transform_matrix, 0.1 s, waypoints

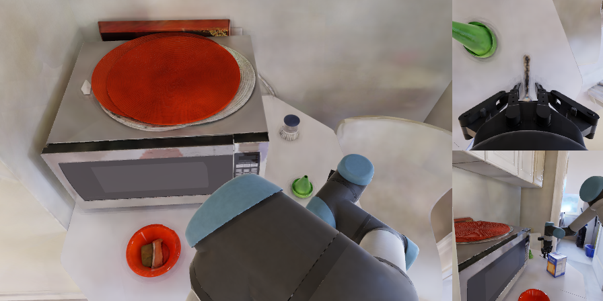R 597 -220 29, 1 -1 -100, -27 -96 0, 33. Camera 129 -9 912, 61 11 -78, 18 -98 -1
matrix: 0.964 -0.266 0.009 0.597 -0.266 -0.964 -0.006 -0.220 0.011 0.004 -1.000 0.029; gripper: 0.033

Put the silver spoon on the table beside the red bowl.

matrix: 0.965 -0.264 0.005 0.595 -0.264 -0.965 -0.004 -0.218 0.005 0.002 -1.000 0.024
